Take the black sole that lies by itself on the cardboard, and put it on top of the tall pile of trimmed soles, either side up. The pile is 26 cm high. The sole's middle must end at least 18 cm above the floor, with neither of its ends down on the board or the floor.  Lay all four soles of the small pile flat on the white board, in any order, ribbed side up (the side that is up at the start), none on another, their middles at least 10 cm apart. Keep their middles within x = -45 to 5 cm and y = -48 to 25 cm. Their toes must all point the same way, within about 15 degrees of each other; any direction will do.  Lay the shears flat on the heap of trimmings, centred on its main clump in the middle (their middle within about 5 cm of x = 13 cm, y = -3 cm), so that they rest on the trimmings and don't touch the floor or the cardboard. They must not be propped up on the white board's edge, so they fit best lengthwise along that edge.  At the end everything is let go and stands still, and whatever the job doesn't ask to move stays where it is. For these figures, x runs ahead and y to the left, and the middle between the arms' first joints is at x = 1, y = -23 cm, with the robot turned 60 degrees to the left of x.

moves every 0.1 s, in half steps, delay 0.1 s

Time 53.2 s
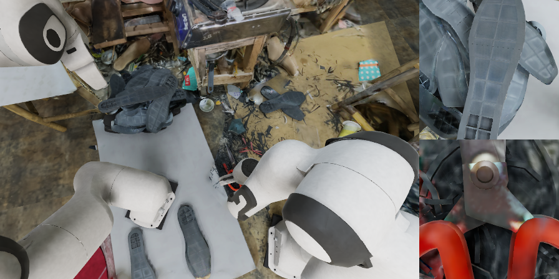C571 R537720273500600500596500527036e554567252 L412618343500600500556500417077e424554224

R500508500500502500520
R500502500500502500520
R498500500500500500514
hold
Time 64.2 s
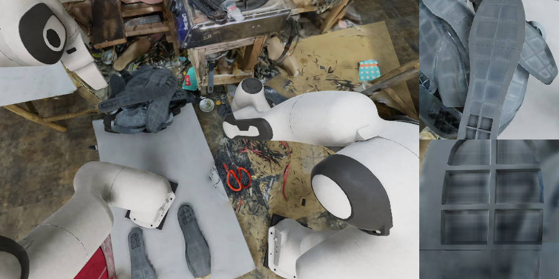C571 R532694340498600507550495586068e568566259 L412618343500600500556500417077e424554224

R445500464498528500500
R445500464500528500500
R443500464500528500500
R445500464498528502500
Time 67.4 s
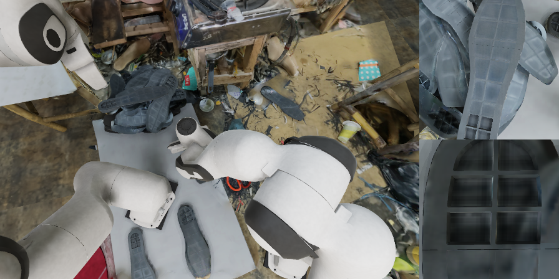C571 R481710310498600505594500535079e541576251 L412618343500600500556500417077e424554224

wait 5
R502472502
R504442504
R522432513498496500500
R539448521498492498500
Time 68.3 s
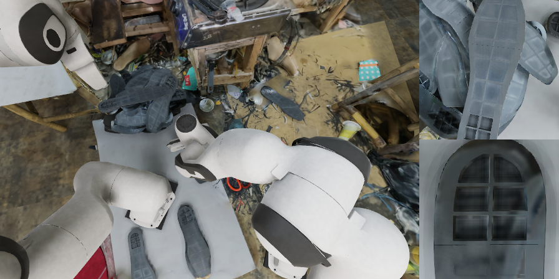C571 R481702311498600505594500535078e543573250 L412618343500600500556500417077e424554224

R553478533500492500500
R553486535500492500500
R553492533500492500500
R553496533498490500500
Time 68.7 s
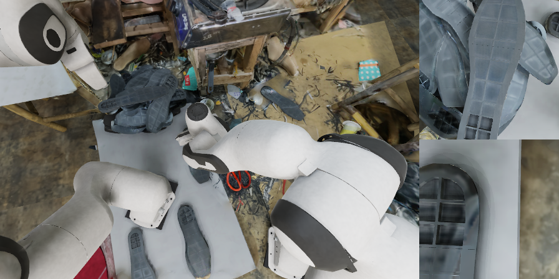C571 R492696318499600505591499540078e550568250 L412618343500600500556500417077e424554224

R553502535498490500500
R553504535498492500500
R553506535500492500500
R551508533500490500500
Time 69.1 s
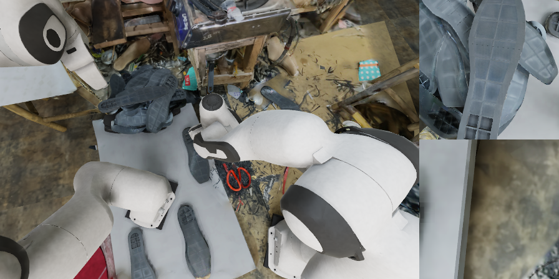C571 R504696325499600504589499546078e555568253 L412618343500600500556500417077e424554224

R553510535500490500500
R553510537498492500500
R551510539498492502500
R551508539500492502500
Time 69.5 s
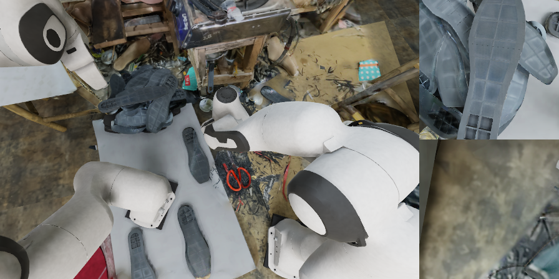C571 R518698334500600503585499553078e560568258 L412618343500600500556500417077e424554224

R551510537500492500500
R551510537500492500500
R551510539500490500500
R555508540498490500500
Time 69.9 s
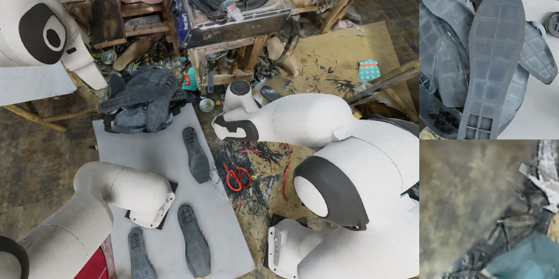C571 R529699342500600503581499558078e564570262 L412618343500600500556500417077e424554224

R553510537498492500500
R549510539498492500500
R551510539500492500500
R553508539500492500500
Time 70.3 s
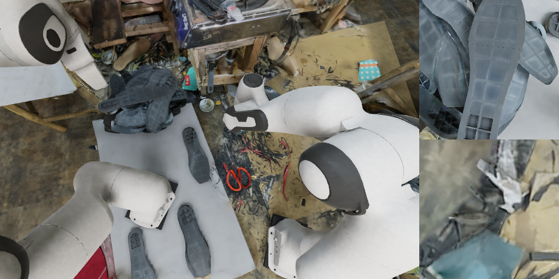C571 R540700348500600502578499562078e568572265 L412618343500600500556500417077e424554224

R553508539500490500500
R551510539498490500500
R551512539498492500500
R553510539500492500500
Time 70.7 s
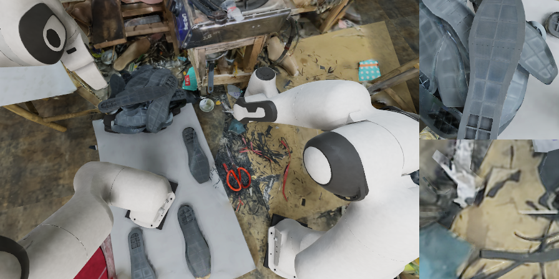C571 R553702357500600502574499567078e574575270 L412618343500600500556500417077e424554224

R553510539500490500500
R551510537498490500500
R553510539498492500500
R553508541500492500500
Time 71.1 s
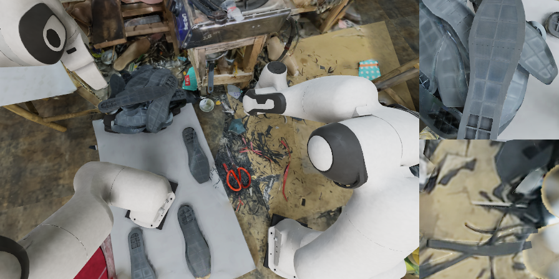C571 R565704365500600501569499572078e579579274 L412618343500600500556500417077e424554224

R553510539500490500500
R551510539498490500500
R551512539498492500500
R553510541500492500500e533530521
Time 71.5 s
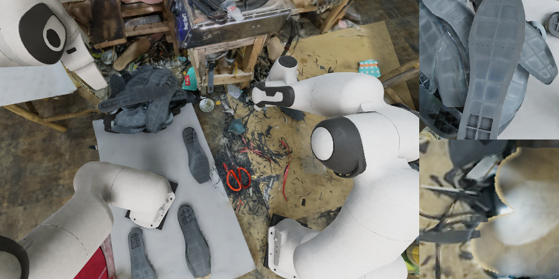C571 R577705373501600501565499576078e584584278 L412618343500600500556500417077e424554224

R553514539500492500500e533532521
R553516537500492500500
R527512525
R517512520
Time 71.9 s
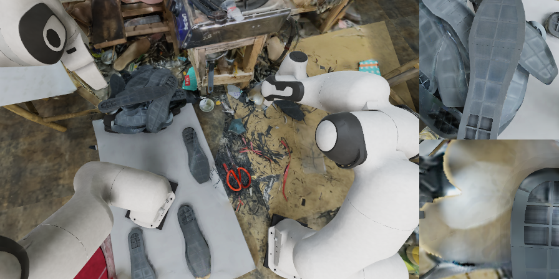C571 R588707379501600501561499579078e590589282 L412618343500600500556500417077e424554224

R521512521
R533516525
R524512517
R510508512
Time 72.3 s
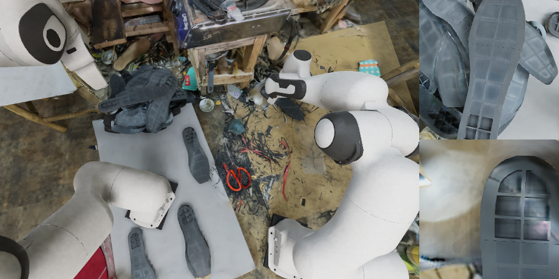C571 R592709383501600501561499579078e592593283 L412618343500600500556500417077e424554224

R508508512
R514512512
R514512510
R510506510
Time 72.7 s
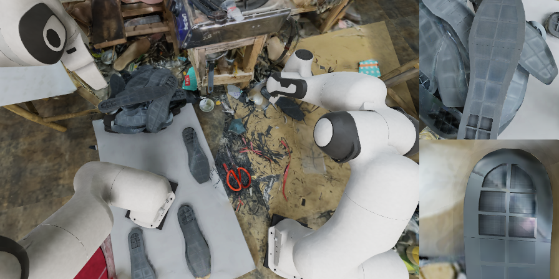C571 R595711385501600501561499579078e593596285 L412618343500600500556500417077e424554224

R508506510
R510508510
R508508508
R504504504
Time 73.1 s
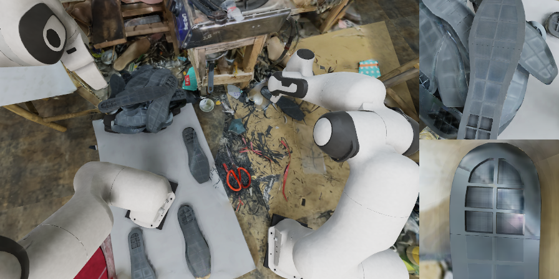C571 R597712386501600501561499579078e593597285 L412618343500600500556500417077e424554224

hold
R498504502
R498504502
R498504502
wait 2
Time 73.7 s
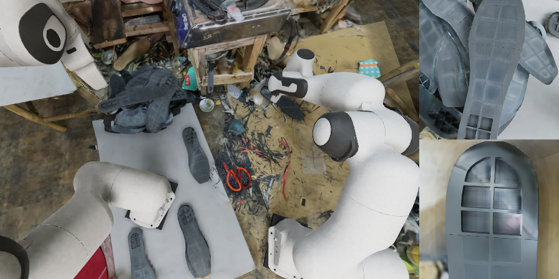C571 R597712386501600501561499579078e594598286 L412618343500600500556500417077e424554224

hold
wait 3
R502520502
R502542502498502500500
R502550504
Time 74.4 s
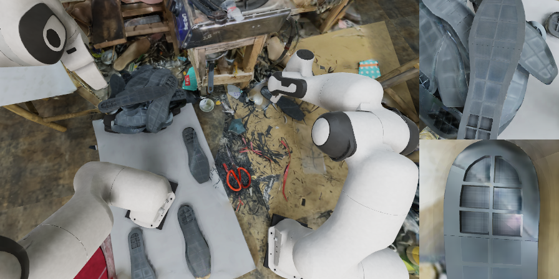C571 R597714386501600500561499579078e593600286 L412618343500600500556500417077e424554224

R502540504
R500520504
R500516502
R500516502
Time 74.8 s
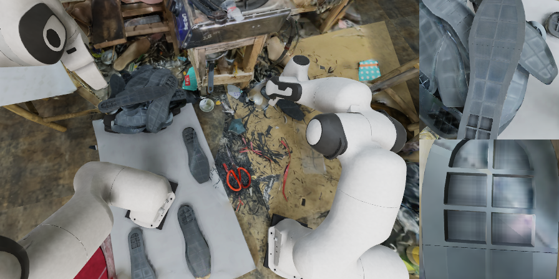C571 R597722387501600500561500579078e594606288 L412618343500600500556500417077e424554224

R500518500
R500510502
hold
R500496502500500500494
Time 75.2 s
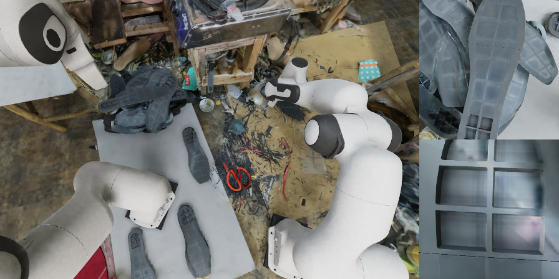C571 R597725387501600500561500579078e594608289 L412618343500600500556500417077e424554224

R500498498500500500494
R500498498500500500489
R500500500500500500489
R502500500500500500489
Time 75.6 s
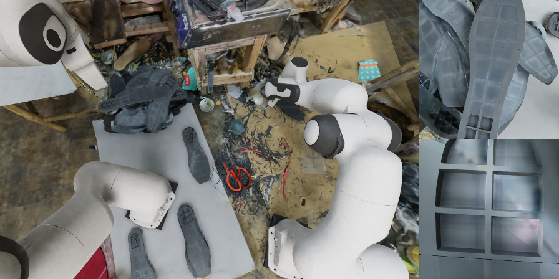C571 R597725387501600500561500579068e594608289 L412618343500600500556500417077e424554224

R502498500500500500494
R500498500500500500494
R500472498500500500494
R498446498500500500504
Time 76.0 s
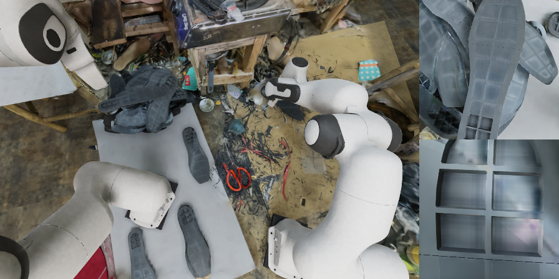C571 R598724387501600500561500579068e594606288 L412618343500600500556500417077e424554224

R492418486
R485414476
R477412463
R475410459
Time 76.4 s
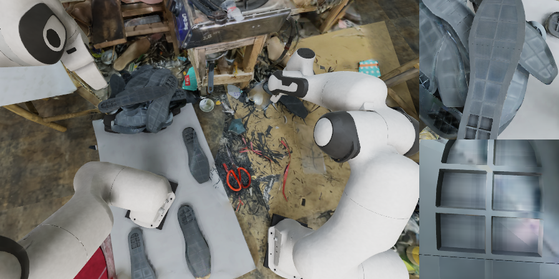C571 R596708384501600500561499579068e593594284 L412618343500600500556500417077e424554224

R477420463
R483436470
R492472486
R498494494
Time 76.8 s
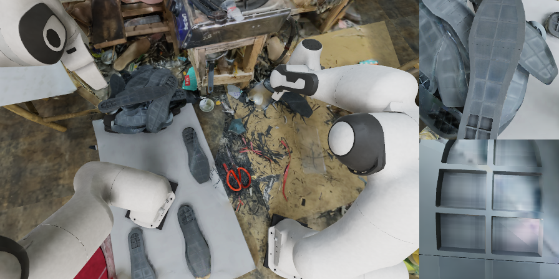C571 R592692378501600500561499579068e591581276 L412618343500600500556500417077e424554224

R500504500
hold
hold
hold
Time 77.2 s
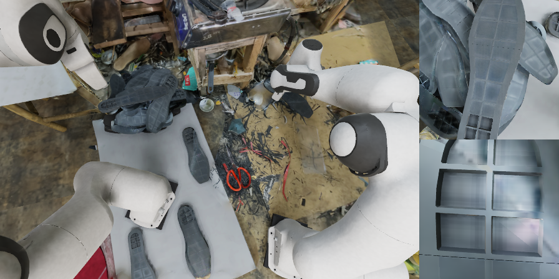C571 R592692377501600500561500579068e591580275 L412618343500600500556500417077e424554224

R479500479500506500500
R459500457500510500500
R448500441500510500500
R452498443500510500500
R459500447500510500500
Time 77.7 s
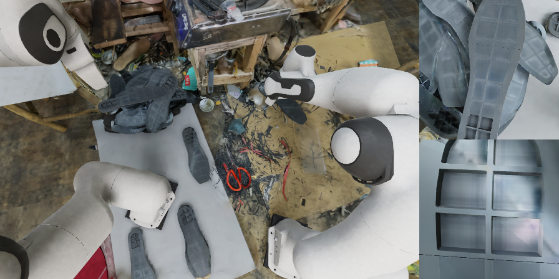C571 R583693369500600499566500575068e588575272 L412618343500600500556500417077e424554224

R457502447500512500500
R453500445500512498500
R455500447500510498500
R455500447500510498500
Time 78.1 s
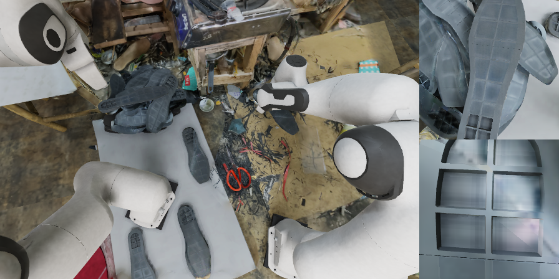C571 R573693358501600499573500569068e584570266 L412618343500600500556500417077e424554224

R457500445500510500500
R457500445500510500500
R457498447500512500500
R455500447500512498500
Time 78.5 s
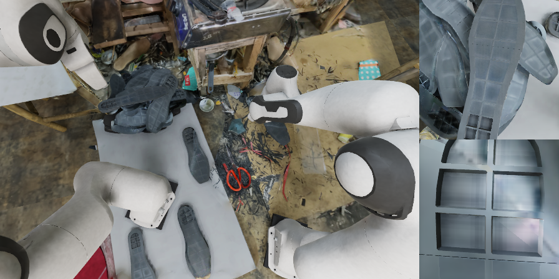C571 R564693347501600498578501563068e580565261 L412618343500600500556500417077e424554224

R455500447500510498500
R458500443500510500500
R460500443500512500500
R460500443500512500500
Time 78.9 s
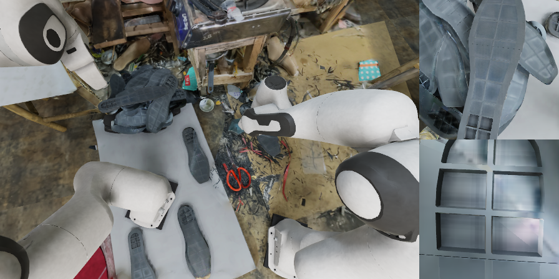C571 R554693335501600498583501556068e577562256 L412618343500600500556500417077e424554224

R457500445500512500500
R460500443500512500500
R462500443500512500500
R462498441500512498500
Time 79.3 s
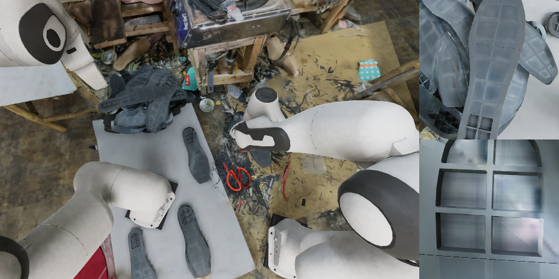C571 R546694324501600497588501548068e574559250 L412618343500600500556500417077e424554224

R462498439500512498500
R464498439500512500500
R468500439502508500500
R468500439
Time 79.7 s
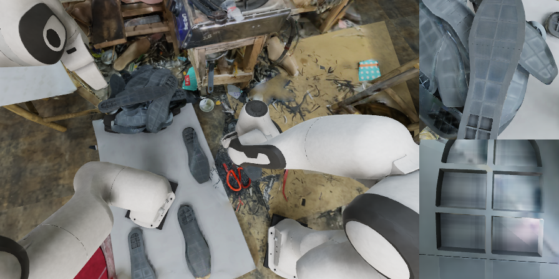C571 R537694309501600497592500540068e572556244 L412618343500600500556500417077e424554224

R468500437500502500500
R470500437
R474500437
R474500435
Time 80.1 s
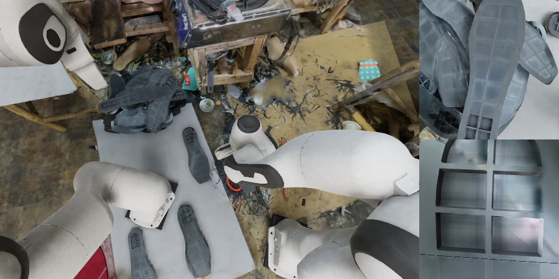C571 R530694296501600497592500539068e571554239 L412618343500600500556500417077e424554224

R474498433
R476498433
R478500433
R480500431
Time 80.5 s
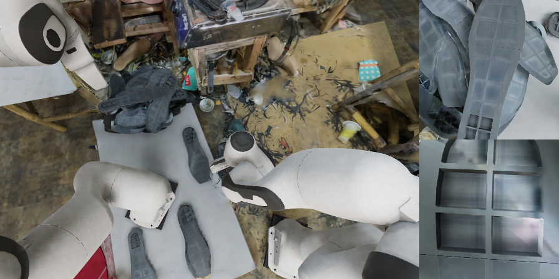C571 R525694284501600497592500539068e570552233 L412618343500600500556500417077e424554224

R482500431
R484498432
R486498432
R486500432
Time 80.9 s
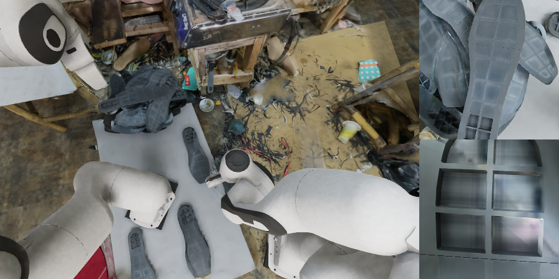C571 R521694268501600497592500539068e570551227 L412618343500600500556500417077e424554224

R486500432
R484500432
R484500432
R484500432
